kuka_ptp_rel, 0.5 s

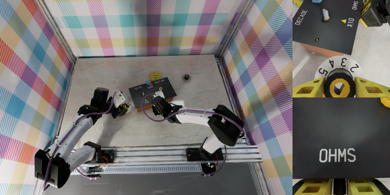R joints 51 90 43 -3 21 26, 289 -48 71, 66 24 -71, 31 -95 -3, 15. L joints -21 58 41 -32 26 26, 239 138 159, 40 -62 -68, -84 -55 1, 32. Camera -162 21 959, 49 -1 -87, -2 -100 -1

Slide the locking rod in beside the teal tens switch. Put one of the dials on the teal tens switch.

R: PTP_REL {A1 0.93, A2 -1.88, A3 -0.78, A4 -1.41, A5 0.62, A6 0.77}
R: GRIP(28.5)
L: PTP_REL {A1 -4.77, A2 11.62, A3 14.62, A4 -9.08, A5 -9.13, A6 -17.89}
L: GRIP(0.0)
